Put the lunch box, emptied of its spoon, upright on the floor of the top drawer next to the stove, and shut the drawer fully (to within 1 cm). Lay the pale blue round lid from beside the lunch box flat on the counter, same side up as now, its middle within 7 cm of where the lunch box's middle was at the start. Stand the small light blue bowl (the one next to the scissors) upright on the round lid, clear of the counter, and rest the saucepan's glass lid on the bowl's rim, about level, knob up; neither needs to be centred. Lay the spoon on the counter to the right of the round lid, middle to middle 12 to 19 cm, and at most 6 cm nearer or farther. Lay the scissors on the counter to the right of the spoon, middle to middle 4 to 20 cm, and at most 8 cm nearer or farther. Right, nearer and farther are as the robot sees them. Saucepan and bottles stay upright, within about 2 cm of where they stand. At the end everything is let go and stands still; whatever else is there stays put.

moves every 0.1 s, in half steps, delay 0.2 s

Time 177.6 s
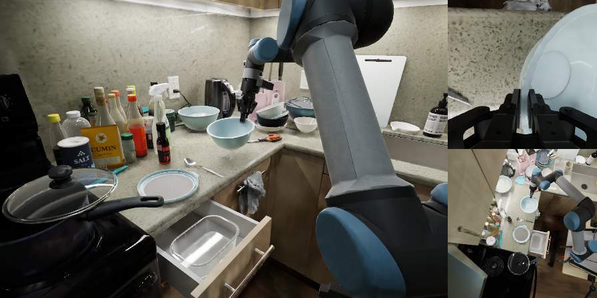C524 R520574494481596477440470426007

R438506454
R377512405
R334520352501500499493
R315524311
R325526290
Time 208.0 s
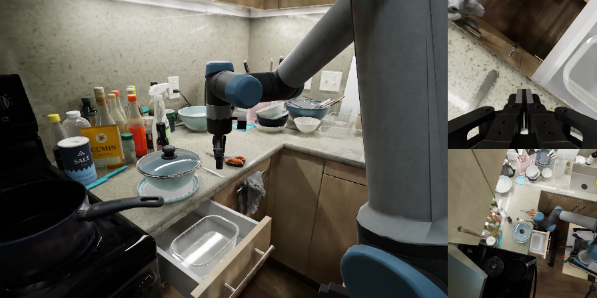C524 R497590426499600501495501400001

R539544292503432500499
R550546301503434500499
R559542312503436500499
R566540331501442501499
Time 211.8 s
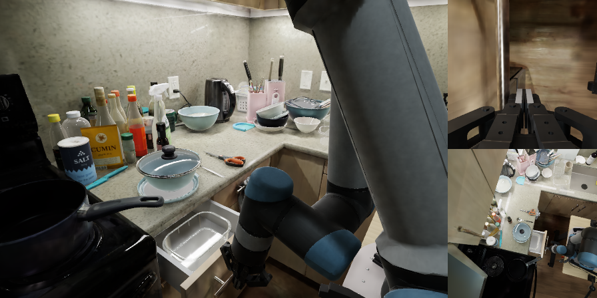C524 R508629352484598513577521440001

R479502515506500509499
R479502518506500506499
R473502521507500507499
R472502523507500507499
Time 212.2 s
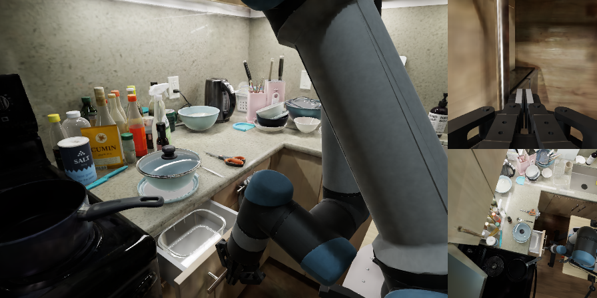C524 R504629355478596517576527441001

R473502521506500509499
R480502517504500507499
R480502517504500507499
R476502518506500506499
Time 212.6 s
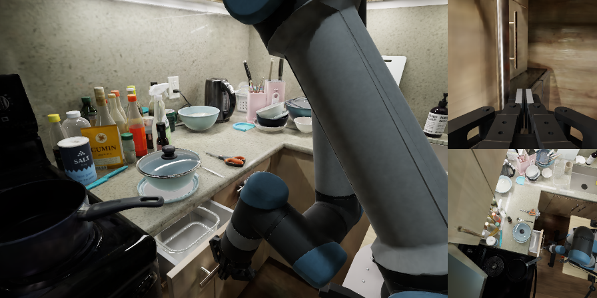C524 R500629358474594521574533442001

R472504523504500507499
R472504523504500507499
R473504521506500509499
R480502517506500506499
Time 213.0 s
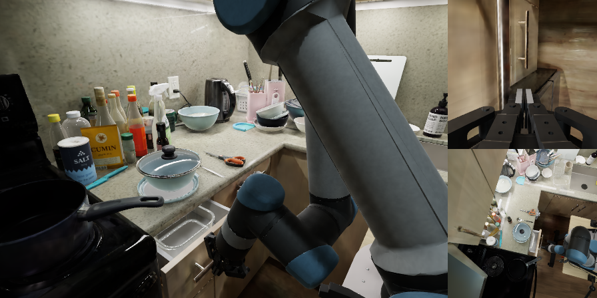C524 R496630361471593523573537443001

R480502517504500504499
R479500518504500504499
R472502523504500504499
R473502521504500504499
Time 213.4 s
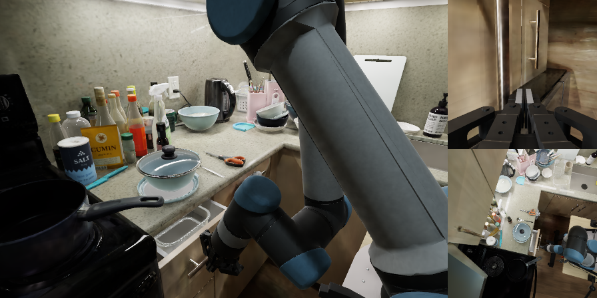C524 R492630365467591526572542444001

R472502523503500506499
R482502515
R480502517503500506499
R479502518504502504499
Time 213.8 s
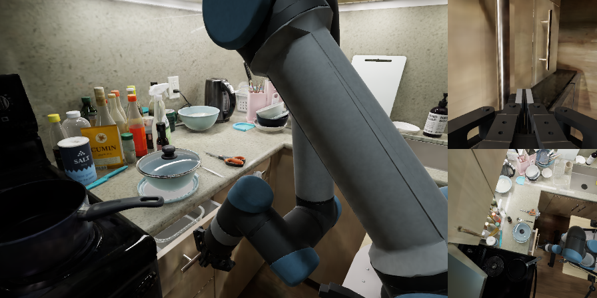C524 R487630368464589528570545445001

R472502523506502506499
R473502521504500504499
R477502520504500504499
R479504518504500507499
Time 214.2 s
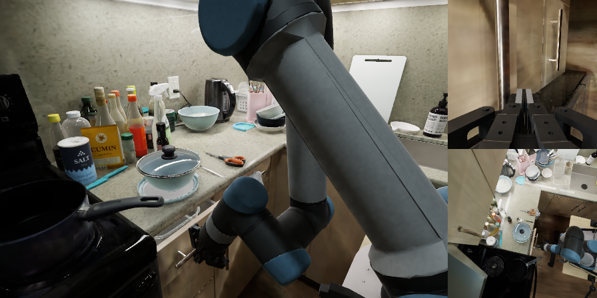C524 R483630371462587530569549446001

R476504518506500509499
R473504521506500509499
R472502523507500507499
R473502521507500510499
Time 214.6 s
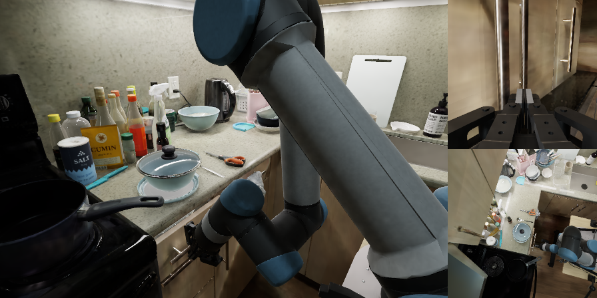C524 R479631375458585533567553448001

R473502521508500511499
R477504520508500511499
R477504520508500509499
R480504517507500507499
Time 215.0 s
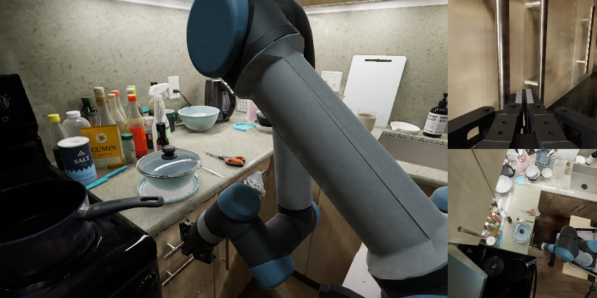C524 R474631378453580537563560451001

R480502517504500507499
R484502513504500507499
R487502510
R493502507
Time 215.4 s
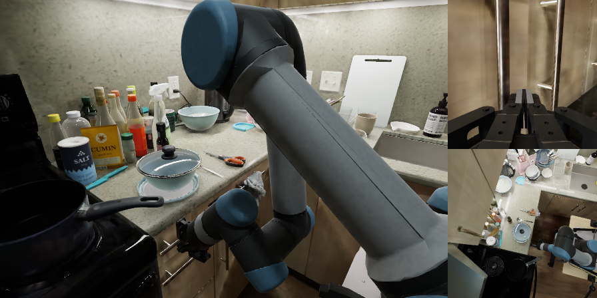C524 R470631381449576540560564453001

R496500504
hold
hold
R504494499
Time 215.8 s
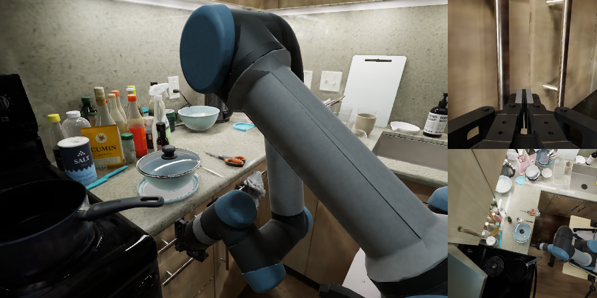C524 R469631382448575540560566454001

R510488493497500497499
R523472483494500491499
R530460476489500486499
R540440469485502479519
R543428466479500473519
R548416463477500469535
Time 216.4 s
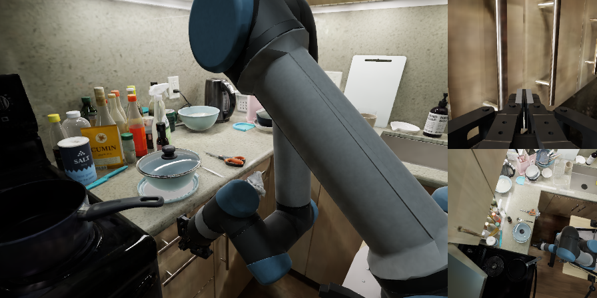C524 R473626379453580537563559451001

R548412463475500469523
R544400465475500469535
R538388470475500469525
R534374475477500469539
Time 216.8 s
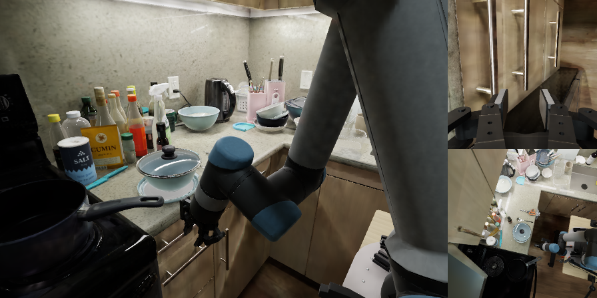C524 R482612372470593523573538443034

R531370477479500470527
R524390482483500477528
R517416486486500483515
R510458493493500490510
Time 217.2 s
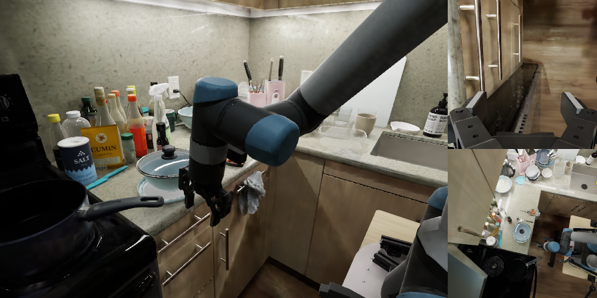C524 R488590367489599509578514439072

R503482497
hold
hold
hold
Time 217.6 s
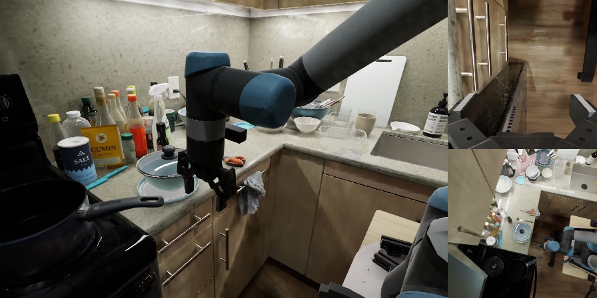C524 R490582366495600504579507439085

hold
hold
hold
hold
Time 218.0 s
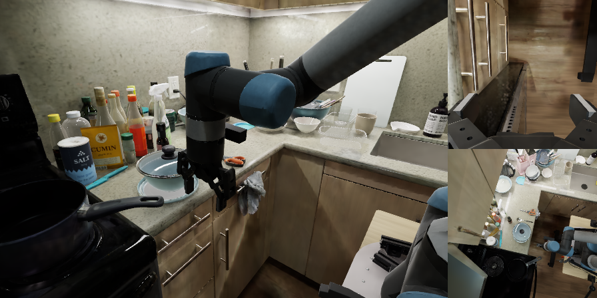C524 R490582366495600504579507439085

hold
hold
hold
hold
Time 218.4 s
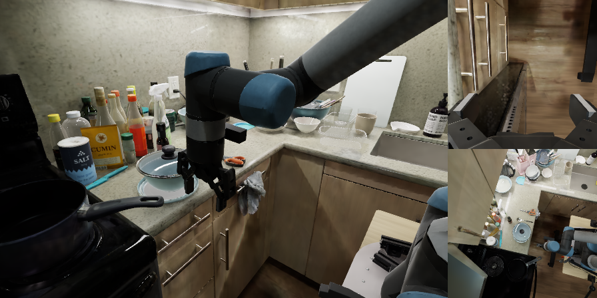C524 R490582366495600504579507439085

hold
hold
hold
hold
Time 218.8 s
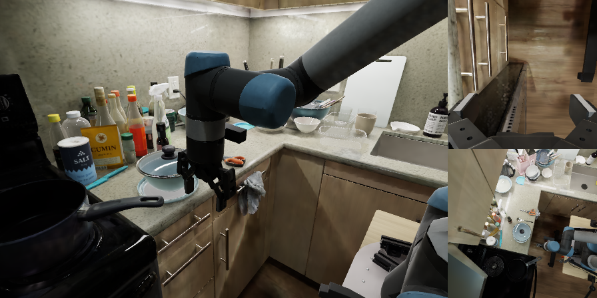C524 R490582366495600504579507439085

done
